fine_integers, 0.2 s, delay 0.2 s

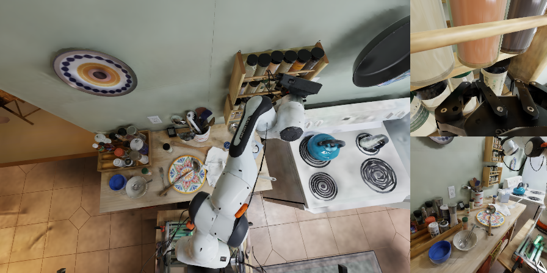R 741 -439 559, 87 -35 -35, -37 -93 0, 45. Camera 286 -25 1206, 30 -1 -96, -4 -100 0
74084,-43896,55943,23726,-4610,16457,4458

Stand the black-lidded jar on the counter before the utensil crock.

73067,-43921,56523,23118,-4738,17904,472
